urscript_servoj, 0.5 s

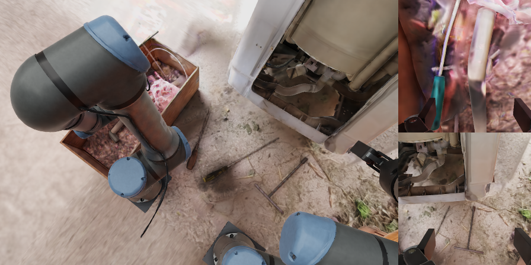R joints -72 -54 -112 -77 82 16, 377 -265 671, 47 2 -88, 0 -100 -2, 88. L joints -16 -105 -149 -14 90 85, 214 490 193, 0 3 -100, -21 -98 -3, 88. Camera 76 1 1232, 20 15 -97, 60 -80 0
servoj([-1.2576, -0.9462, -1.9506, -1.3371, 1.4393, 0.2747]) # right
rq_move(0) # right
servoj([-0.2787, -1.8398, -2.5963, -0.2443, 1.5725, 1.4921]) # left
rq_move(0) # left

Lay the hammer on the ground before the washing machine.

servoj([-0.1872, -1.9529, -2.6225, -0.1353, 1.5716, 1.5226]) # left
